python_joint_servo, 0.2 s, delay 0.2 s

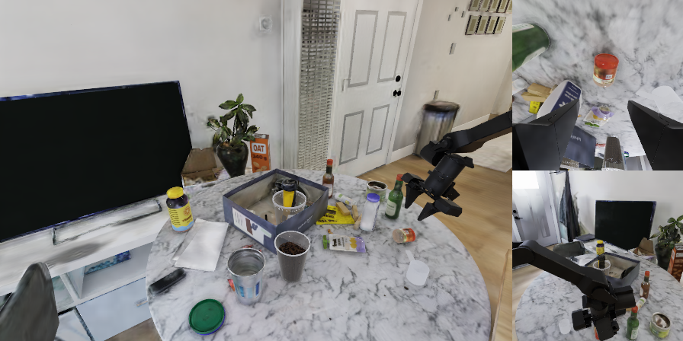R joints -43 113 75 -51 -23 82, 307 -193 120, 28 27 -92, -81 58 -8, 56. Camera 164 602 604, 67 -60 -44, -69 -72 -5
arm.servo_j([-0.749, 1.972, 1.304, -0.884, -0.396, 1.429])
arm.gripper.move(0.056)

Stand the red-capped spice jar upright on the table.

arm.servo_j([-0.767, 2.021, 1.262, -0.813, -0.421, 1.508])
arm.gripper.move(0.057)
